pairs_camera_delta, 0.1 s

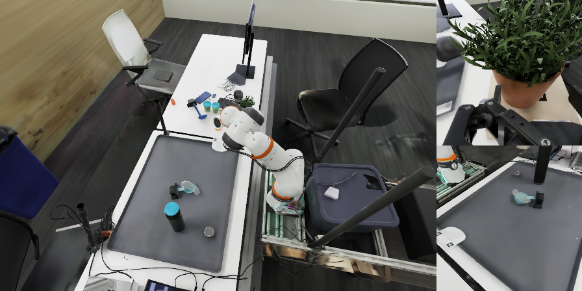R 196 -245 1637, 60 -31 74, 75 52 -40, 88. Camera 1258, 1 -60 -80

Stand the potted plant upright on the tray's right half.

position x=+3 y=-10 z=+23 rotation rx=+0.4 ry=-1.2 rz=-0.8 grip=-1
